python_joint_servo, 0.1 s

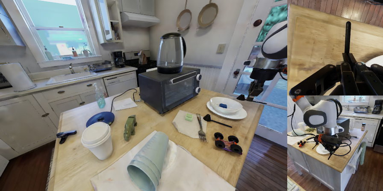R joints -40 10 -1 -142 -1 151 -49, 357 -308 60, -2 1 -100, -19 98 1, 7. Camera 381 411 351, 71 -53 -47, -63 -77 -7
arm.servo_j([-0.695, 0.182, -0.015, -2.471, -0.026, 2.629, -0.864])
arm.gripper.move(0.007)

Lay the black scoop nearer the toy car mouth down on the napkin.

arm.servo_j([-0.653, 0.001, 0.021, -2.552, -0.008, 2.546, -0.742])
arm.gripper.move(0.000)
